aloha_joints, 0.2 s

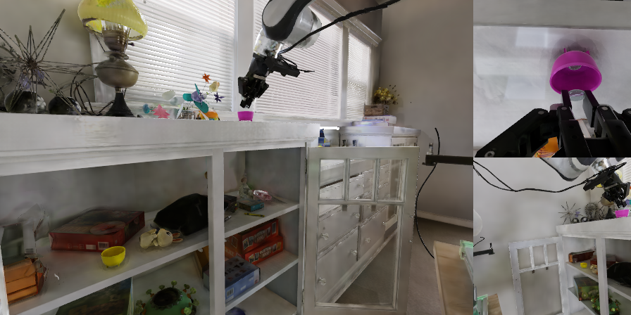R joints -37 1 27 -114 0 147 0, 676 -115 63, 51 -9 -85, 16 99 -1, 20. Camera 193 559 -35, 61 -78 -11, -79 -61 -1
[-0.638, 0.009, 0.470, -1.989, 0.002, 2.559, -0.003, 0.23]

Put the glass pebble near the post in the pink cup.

[-0.637, 0.026, 0.471, -2.017, -0.006, 2.625, 0.015, 0.00]
